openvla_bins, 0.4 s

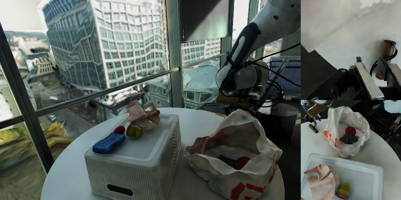R 430 122 777, 20 92 33, -64 -13 75, 29. Camera 498, -11 -93 -34

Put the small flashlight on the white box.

111 125 136 127 134 121 139
